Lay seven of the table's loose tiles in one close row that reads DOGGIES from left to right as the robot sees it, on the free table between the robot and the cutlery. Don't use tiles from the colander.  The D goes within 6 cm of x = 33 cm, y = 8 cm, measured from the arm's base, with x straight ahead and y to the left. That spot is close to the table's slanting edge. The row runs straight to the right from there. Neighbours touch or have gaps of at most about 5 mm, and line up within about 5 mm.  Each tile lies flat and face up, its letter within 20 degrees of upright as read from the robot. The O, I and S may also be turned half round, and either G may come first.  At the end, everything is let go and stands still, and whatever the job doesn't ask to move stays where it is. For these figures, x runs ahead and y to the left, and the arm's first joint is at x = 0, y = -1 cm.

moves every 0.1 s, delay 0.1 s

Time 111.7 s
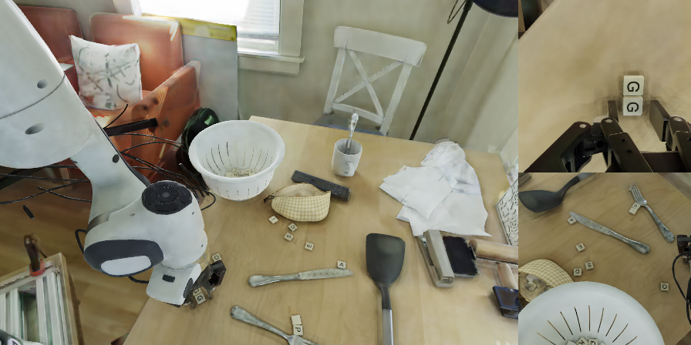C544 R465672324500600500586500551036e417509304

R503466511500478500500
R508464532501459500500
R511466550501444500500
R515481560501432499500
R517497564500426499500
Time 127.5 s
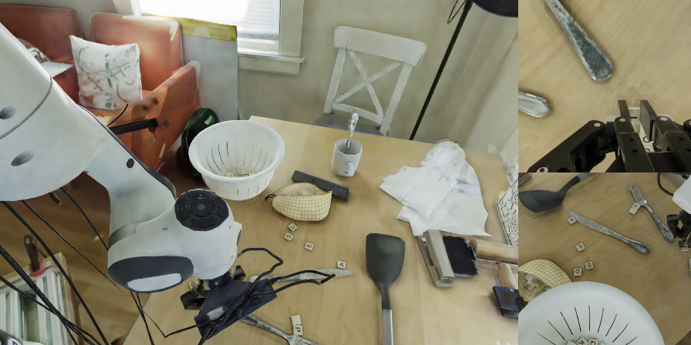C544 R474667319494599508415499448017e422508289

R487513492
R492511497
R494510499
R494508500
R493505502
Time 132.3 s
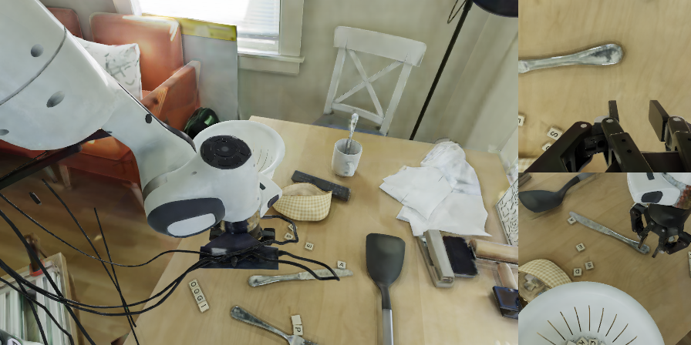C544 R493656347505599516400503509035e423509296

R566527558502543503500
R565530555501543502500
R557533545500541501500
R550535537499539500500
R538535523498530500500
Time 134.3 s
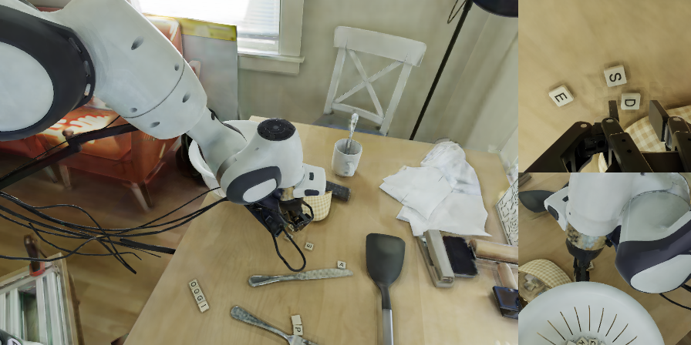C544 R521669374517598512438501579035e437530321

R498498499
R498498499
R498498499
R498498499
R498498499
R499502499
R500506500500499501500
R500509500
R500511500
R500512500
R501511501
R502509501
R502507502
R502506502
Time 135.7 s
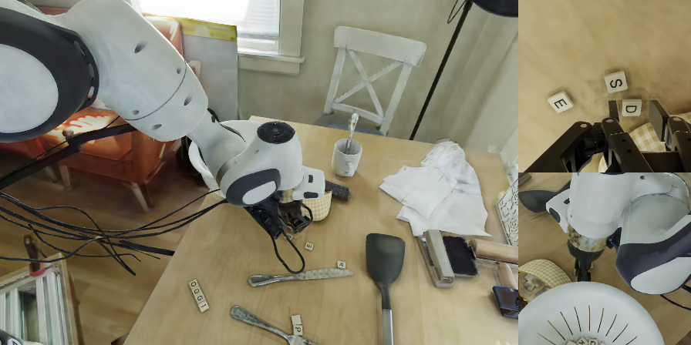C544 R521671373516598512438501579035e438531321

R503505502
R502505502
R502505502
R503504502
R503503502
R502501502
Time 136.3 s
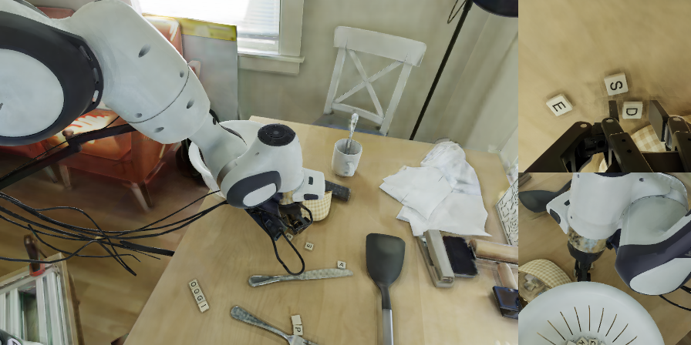C544 R521672374516598512438500579035e439532321

hold
hold
hold
hold
hold
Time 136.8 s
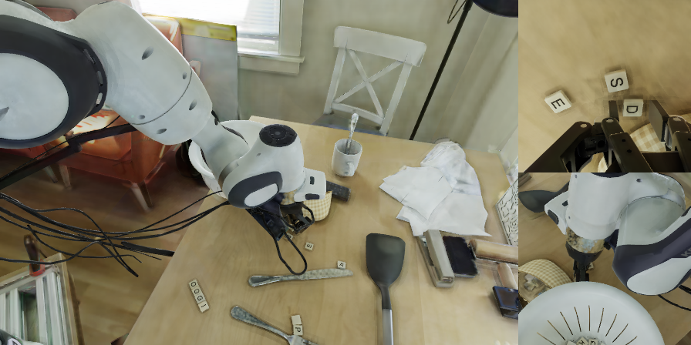C544 R522672374516598513438500578035e439532321

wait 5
R499499499500500500465
R499499499500500500465
R499499499500500500468
R499499499500500500477
R498493498500500500483
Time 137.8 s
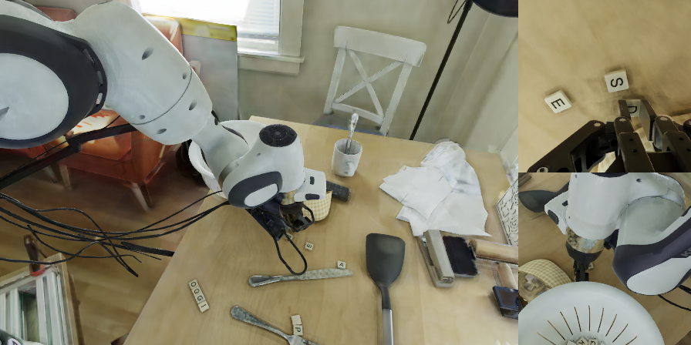C544 R522672374516598513438500578017e439532321

R497488498500500500483
R490478488500506500483
R483470477500512500490
R459467464499528500490
R437467457499541500490
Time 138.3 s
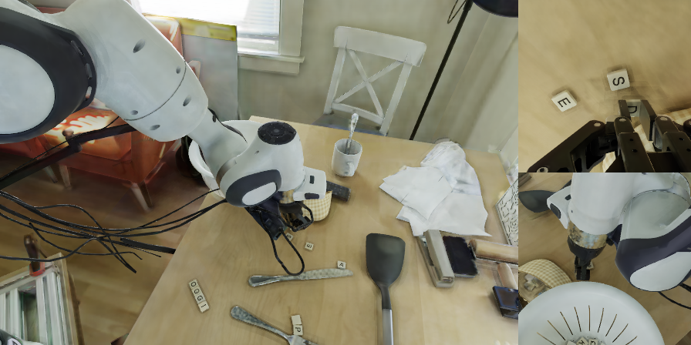C544 R521669371517598512442500582017e436529321

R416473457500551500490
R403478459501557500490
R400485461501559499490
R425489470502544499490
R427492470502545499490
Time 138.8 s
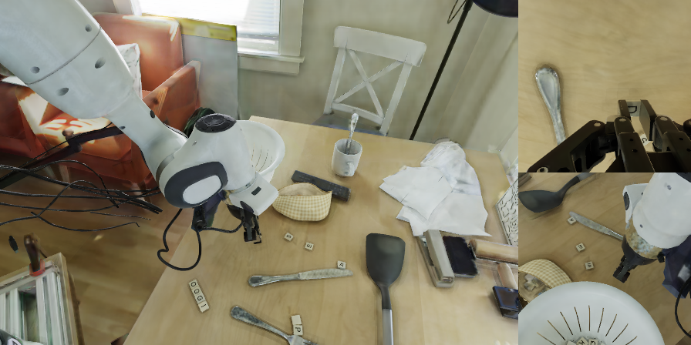C544 R494662357520598498500502600017e414516322

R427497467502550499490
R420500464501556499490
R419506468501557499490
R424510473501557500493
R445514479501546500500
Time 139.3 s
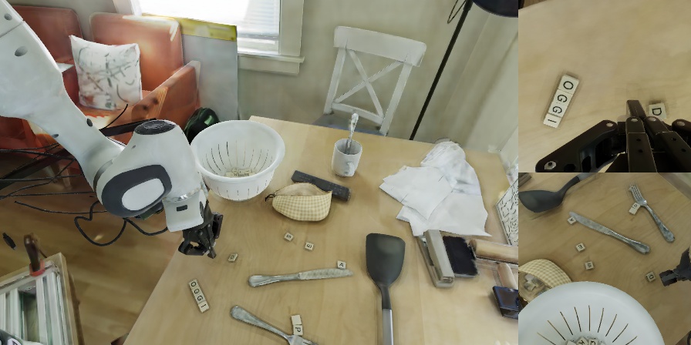C544 R467664346517598486560501580000e396511321

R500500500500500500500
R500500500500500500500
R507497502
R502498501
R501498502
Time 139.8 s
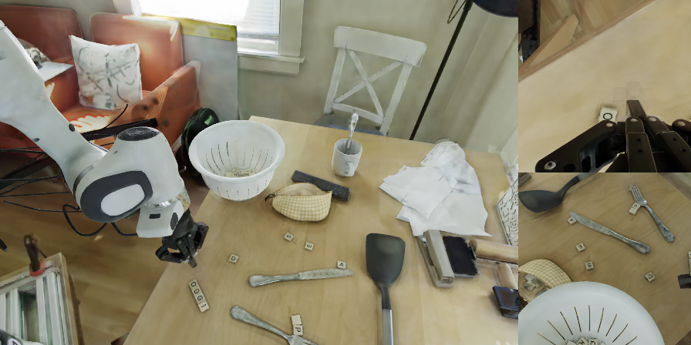C544 R459666343514598484573502569001e392510321

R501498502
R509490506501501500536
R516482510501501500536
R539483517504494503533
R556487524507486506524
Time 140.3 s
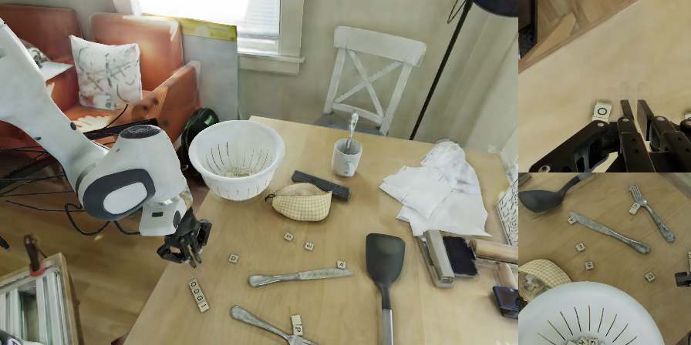C544 R462664343514598484572501569017e393510321

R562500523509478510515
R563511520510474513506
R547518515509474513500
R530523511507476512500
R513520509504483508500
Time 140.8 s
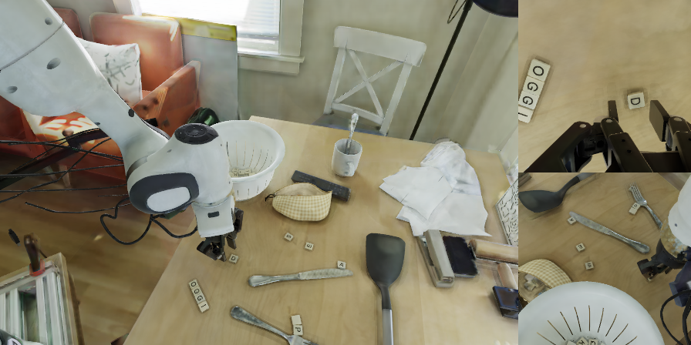C544 R481665349506600498552499585036e409512320

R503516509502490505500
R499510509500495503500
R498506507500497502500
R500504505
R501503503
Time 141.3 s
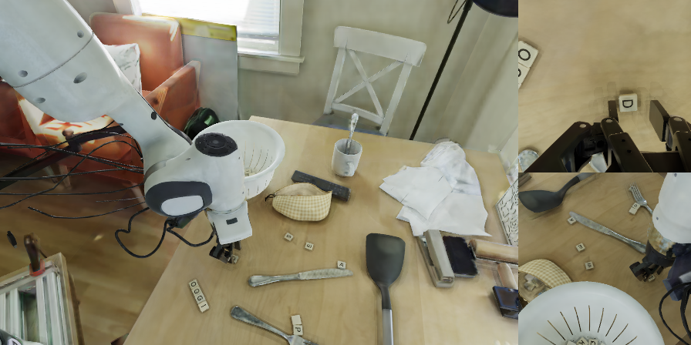C544 R482669351501600501543499590036e415515320

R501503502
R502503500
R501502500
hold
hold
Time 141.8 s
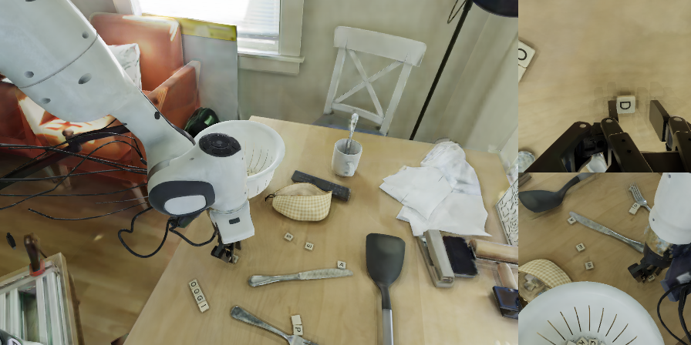C544 R483669351500600500542500591036e416516321

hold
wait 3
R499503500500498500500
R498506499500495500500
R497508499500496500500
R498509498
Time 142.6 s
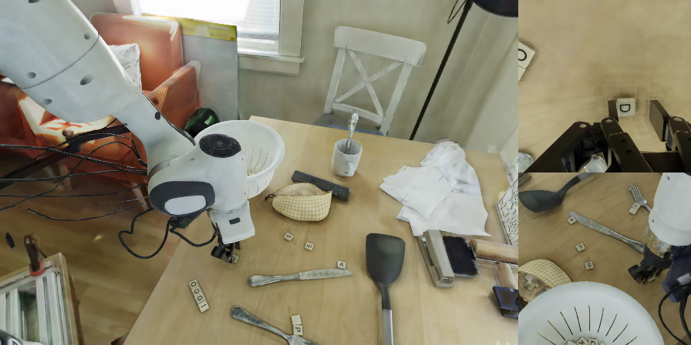C544 R482670352500600501540500592036e416516321

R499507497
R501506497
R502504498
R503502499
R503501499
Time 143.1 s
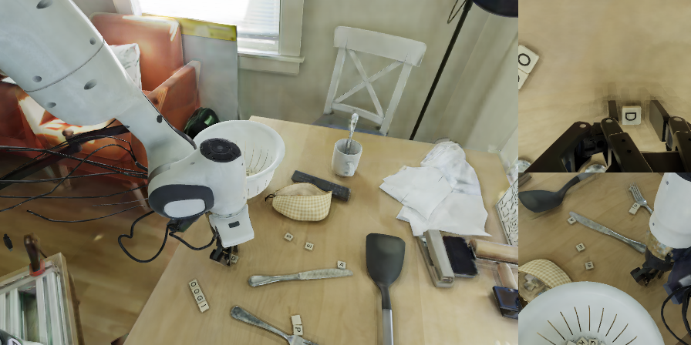C544 R481672351498600500539500592036e417517322

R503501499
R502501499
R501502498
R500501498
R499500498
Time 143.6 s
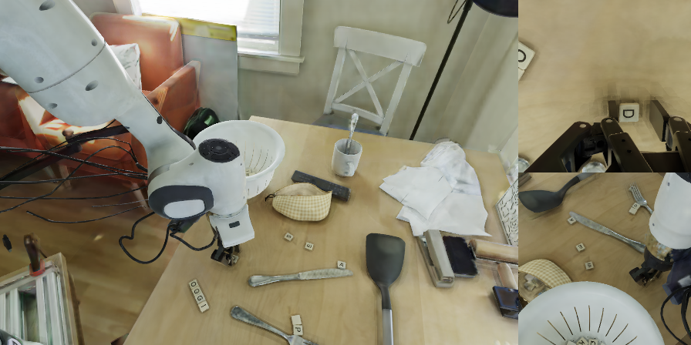C544 R482672351500600500538500592036e417517322

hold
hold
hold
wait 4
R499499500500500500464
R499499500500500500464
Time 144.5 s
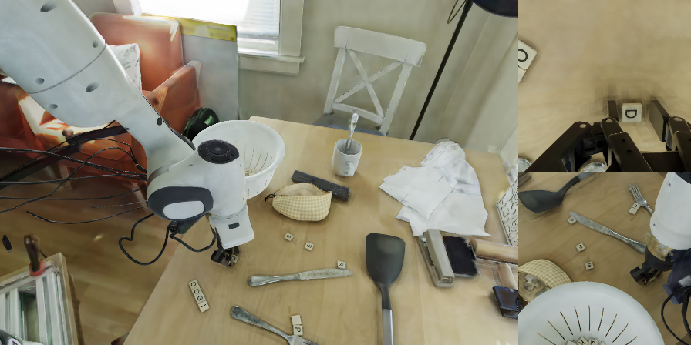C544 R482673351500600500538500592035e417517323

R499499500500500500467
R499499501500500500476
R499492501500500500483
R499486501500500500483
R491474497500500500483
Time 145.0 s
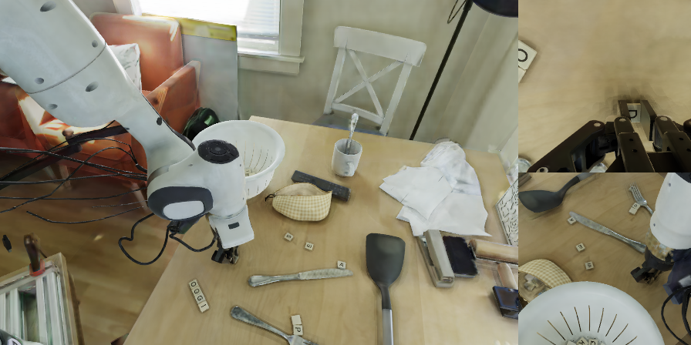C544 R482672351500600500538499592017e417517322

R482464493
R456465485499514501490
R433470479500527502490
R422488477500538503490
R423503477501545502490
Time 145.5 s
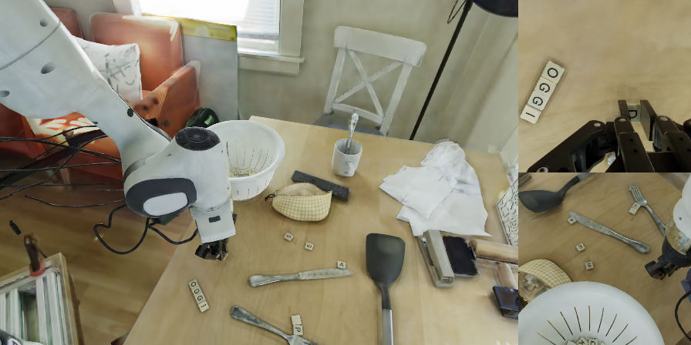C544 R473664347501600500551500586017e409510315

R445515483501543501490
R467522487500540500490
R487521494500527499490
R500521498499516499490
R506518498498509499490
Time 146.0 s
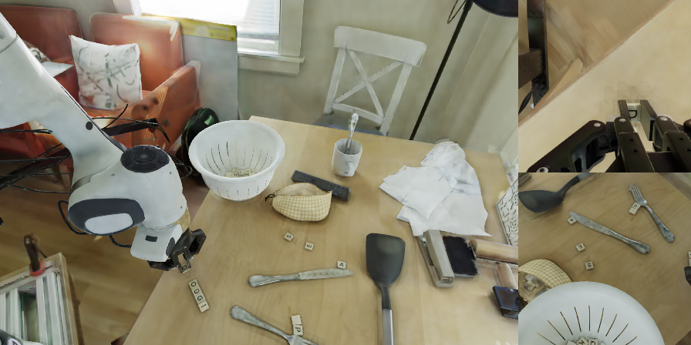C544 R453668342499600502583500556017e404507311

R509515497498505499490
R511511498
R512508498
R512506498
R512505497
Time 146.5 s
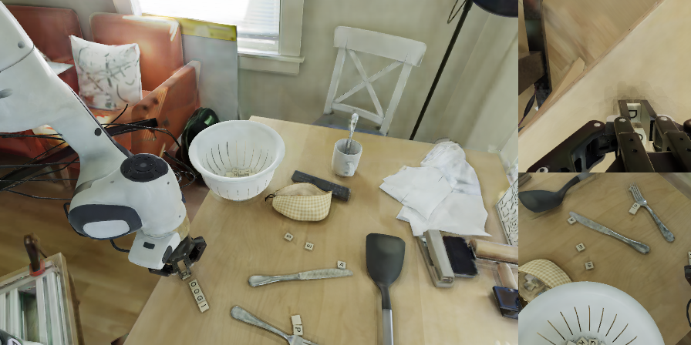C544 R454671340500600501586500551017e406509314

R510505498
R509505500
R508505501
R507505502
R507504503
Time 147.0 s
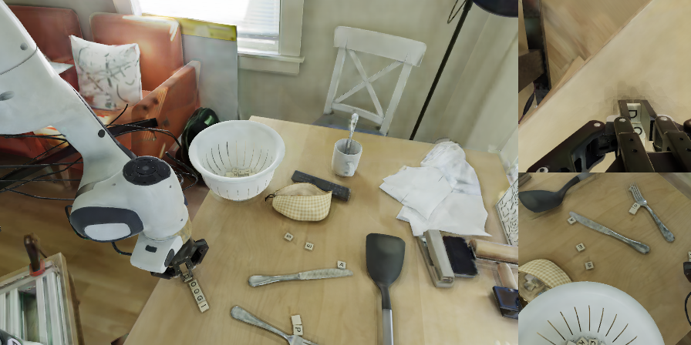C544 R455671338500600501586499551017e407509314

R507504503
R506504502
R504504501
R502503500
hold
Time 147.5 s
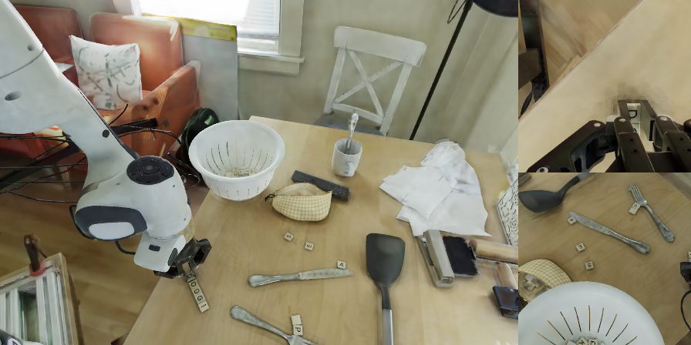C544 R457672339501600500586499551017e408510315

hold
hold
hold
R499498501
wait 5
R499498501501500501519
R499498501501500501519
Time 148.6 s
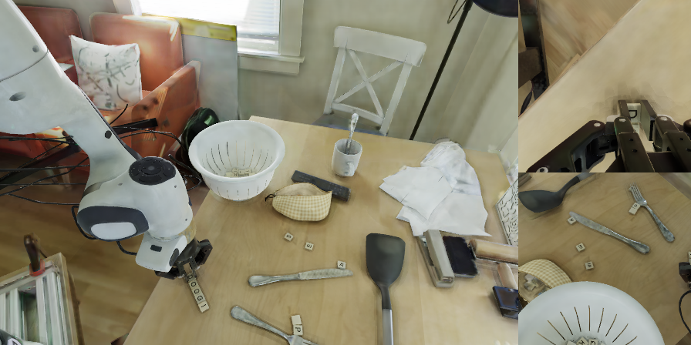C544 R457673339501600500586500551017e408510316

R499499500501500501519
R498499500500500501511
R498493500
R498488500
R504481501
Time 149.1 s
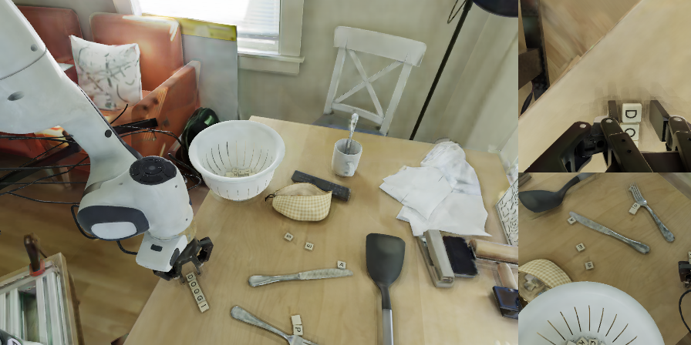C544 R457672339500600500586500552036e408510315

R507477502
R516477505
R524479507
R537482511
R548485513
